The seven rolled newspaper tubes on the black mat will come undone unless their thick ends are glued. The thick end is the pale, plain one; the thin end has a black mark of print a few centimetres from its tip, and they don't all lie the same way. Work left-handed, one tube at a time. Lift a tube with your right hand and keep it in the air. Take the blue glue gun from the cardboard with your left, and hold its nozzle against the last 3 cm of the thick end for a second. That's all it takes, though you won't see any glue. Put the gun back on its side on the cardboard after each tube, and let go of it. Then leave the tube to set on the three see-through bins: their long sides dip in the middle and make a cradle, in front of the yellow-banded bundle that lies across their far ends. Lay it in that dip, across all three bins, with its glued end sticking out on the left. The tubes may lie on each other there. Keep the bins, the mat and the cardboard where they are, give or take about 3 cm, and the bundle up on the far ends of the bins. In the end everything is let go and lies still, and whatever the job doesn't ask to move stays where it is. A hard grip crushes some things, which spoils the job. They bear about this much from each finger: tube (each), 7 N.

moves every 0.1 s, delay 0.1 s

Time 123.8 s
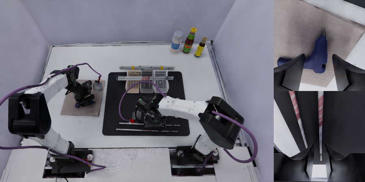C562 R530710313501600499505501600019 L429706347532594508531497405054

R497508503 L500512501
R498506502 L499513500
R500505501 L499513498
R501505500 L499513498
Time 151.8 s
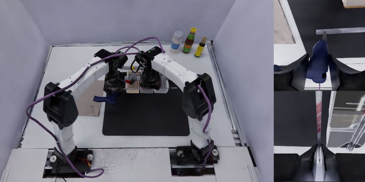C562 R525688356501600499500501600006 L471686346498600505600503492037

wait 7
L499488498502500498490
L499477496505500496490
L496477481506509495490
L493479467507519494490
L475493473508531493490
L460506489509541492490
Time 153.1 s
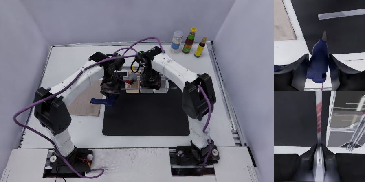C562 R525688356501600499500501600006 L468682339500600509599501484037

R500500505500500501500 L449517511510546491490
R500499510 L443523526510549491490
R500499519501500502500 L446523532512553490490
R499497528503500503500 L449522533513557489490
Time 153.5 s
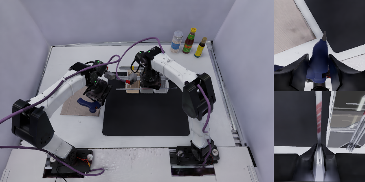C562 R525689357501600498500502600006 L450688337509599509587497451037

R500494532503500504500 L452525531513558488490
R500493532503499504500 L455528530514559488490
R500493531502499503500 L470533525513550489490
R500494529501498503500 L485539519510542491490
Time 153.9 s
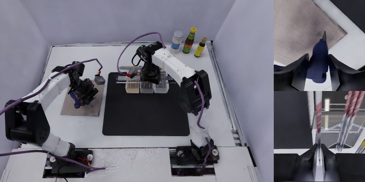C562 R525689367499600502502498600006 L431697343522597509557495418037

R500495527 L500536514507529493490
R500496526 L506530512506519493490
R500499520 L507521512506511494490
R500501515 L506516511505506494490
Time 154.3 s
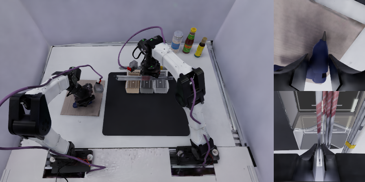C562 R525689377498600504502496600006 L428708345527596505533496406037

R501503505498498501500 L505512509504504495490
R501503501 L505510507502502495490
R500500500 L505507505501502495490
L505506504501502495490
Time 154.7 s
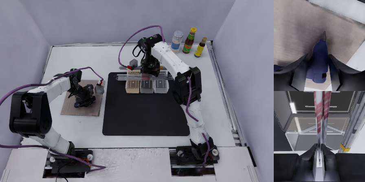C562 R526691379498600503501497600006 L428711346528596508531499405037

R499497500 L505505503501502495490
R499497500 L504504502500502495490
R499497500 L504503502500502495490
R499497500 L505503502500502495490
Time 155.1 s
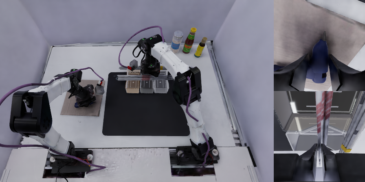C562 R526691379499600502501498600006 L429712346528596508531499405037

R500502500499500501500 L504502502500501496517
R500507500 L503500502501501497517
R499512500498500500500 L502499502501500498517
R499516500
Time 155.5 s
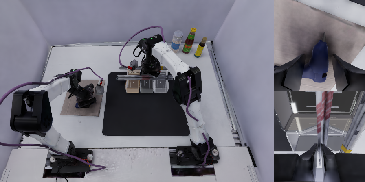C562 R526692379498600501500499600006 L429712347532595508529498404052

R498515502499500500500 L498487500
R499517502 L495475498
R498514503499500499500 L494469498
R498513503 L494465499
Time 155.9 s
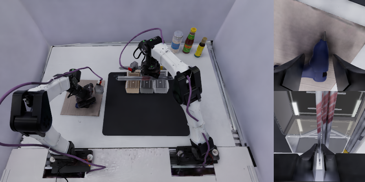C562 R526695378498600500500500600006 L429711347533594508530497405053

R498511502 L495466498
R498508502 L496469496
R498505502 L497477495
R499505502 L498483495
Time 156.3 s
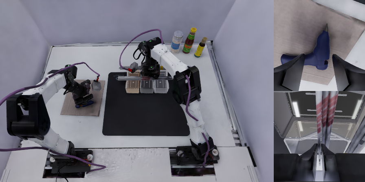C562 R526696378498600499500501600006 L428704348533594509530499405053

R499505501 L499488496
R499505501 L499489497
R499505501 L499489499
R499505501 L499489500
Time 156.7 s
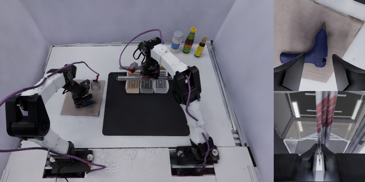C562 R526697379498600499500501600006 L427703347533594507529497404053

R500504500 L499490501
L499493501
L499498500
hold
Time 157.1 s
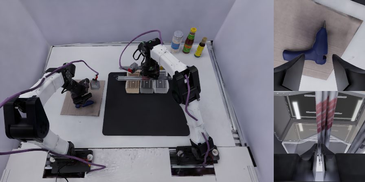C562 R526698379499600499500501600006 L427700347533594509529499404053

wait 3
R500498500
R500498501
R500498501
R500498501
R500498501500500500513 L494493495
R500498501500500500513 L489484491
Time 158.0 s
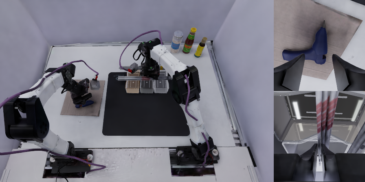C562 R526698379499600498500502600007 L427700347533594509530498404053

R500497501500500500511 L484476487
R499498501 L483469485
R499483499500500500506 L483467483
R500470496499500500506 L484469481498503500500
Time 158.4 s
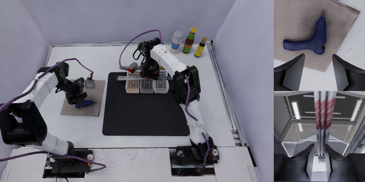C562 R525697379498600499500501600019 L422693345532594511532500405053

R511457487499500500514 L488476481497503500500
R522452475498501499510 L491481483497503500500
R540464460495500498516 L497489486497503500500
R552464456498500499509 L499493490498503500500
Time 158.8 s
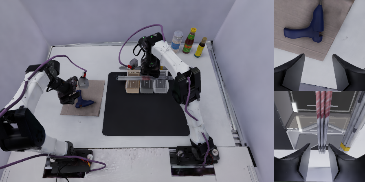C562 R527689378498600500500500600035 L418686341532594510531499405053

R560469456500500500516 L501496495
R558474463503499502510 L501497497
R547483473504498503512 L500497498
R538491478504497502506 L500497498
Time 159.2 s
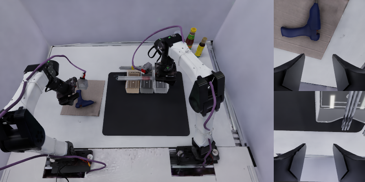C562 R545680362500600495503505600052 L418685340532594508530498405053

R527495485503497502507 L500497499
R520496488503497502500 L500498499
R511496494503497502500
R506497496502498501500
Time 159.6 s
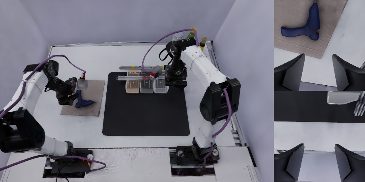C562 R554678357499600496502504600059 L418685339532594508529498404053

R502498498502498501500
R501499498
R501499498
R501499498
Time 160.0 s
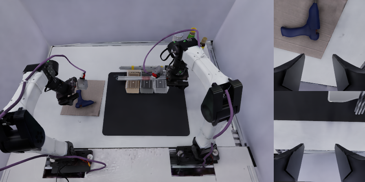C562 R555678357499600497501503600060 L418685339532594508529498404053

R501498498
R500497499
R500498500
hold
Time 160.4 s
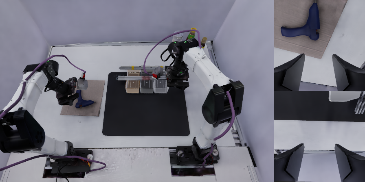C562 R555677356499600498500502600060 L418685339532594508529498404053

hold
hold
hold
hold
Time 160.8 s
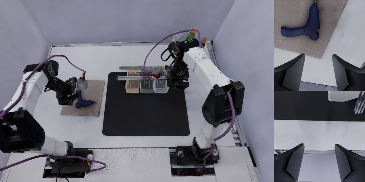C562 R555677356499600499500501600060 L418685339532594508529498404053

hold
hold
hold
hold
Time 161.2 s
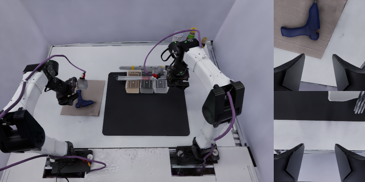C562 R555677356499600499500501600060 L418685339532594508529498404053

hold
hold
hold
hold
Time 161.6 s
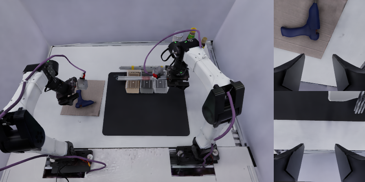C562 R555677356499600499500501600060 L418685339532594508529498404053

done
